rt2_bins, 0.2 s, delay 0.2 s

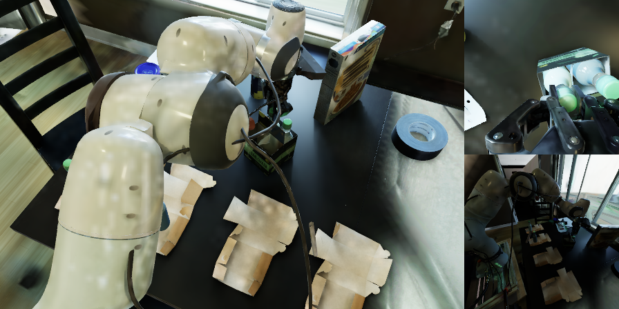R 721 -118 151, -1 0 -100, -78 -63 1, 26. Camera 0 -175 955, 56 14 -81, 24 -97 0

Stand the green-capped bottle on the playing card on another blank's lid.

0 128 128 153 128 128 128 255
